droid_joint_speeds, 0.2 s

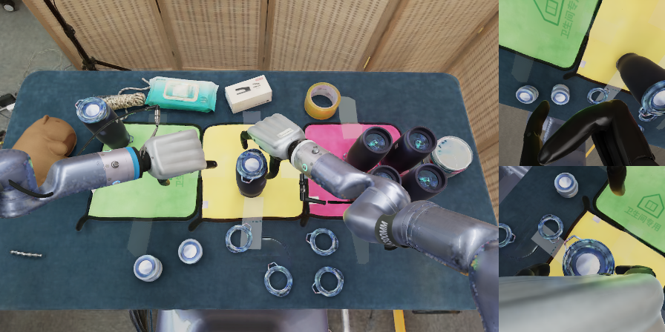R joints 91 -66 -8 -82 -54 23 17, 491 -31 205, -28 35 -90, 80 60 -1, 77, tips -10 84 131, -20 147 143, -27 81 91, -40 84 74, -56 80 64. L joints -73 -56 -1 -78 126 38 -30, 454 118 220, -19 -8 -98, 39 -92 0, 86, tips 21 76 136, 32 148 144, 34 79 85, 49 83 74, 61 81 59. Camera 229 -18 865, 35 1 -94, 3 -100 0

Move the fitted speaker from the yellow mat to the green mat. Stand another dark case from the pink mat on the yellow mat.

[-0.33, 0.28, 0.04, -0.20, -0.51, 0.10, 0.08, 0.18, 0.000, 0.000, 0.000, 0.000, 0.000, 0.000, 0.000, 0.000, 0.000, 0.000, 0.000, 0.000, 0.000, 0.000, 0.000, -0.09, -0.10, -0.05, 0.04, -0.04, -0.11, 0.04, 0.08, 0.000, 0.000, 0.000, 0.000, 0.000, 0.000, 0.000, 0.000, 0.000, 0.000, 0.000, 0.000, 0.000, 0.000, 0.000]
